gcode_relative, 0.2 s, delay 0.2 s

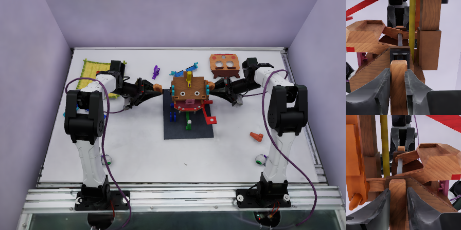R 412 -122 130, -2 87 -49, -100 -2 -1, 16. L 406 99 132, 3 -87 -49, 100 5 -1, 16. Camera -164 54 954, 49 -2 -87, -2 -100 1

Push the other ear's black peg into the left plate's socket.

T1 G91 G1 X0.0 Y0.0 Z0.0 A0.0 B0.0 C0.0 S0.0
T2 G91 G1 X0.0 Y0.0 Z0.0 A0.0 B0.0 C0.0 S0.0
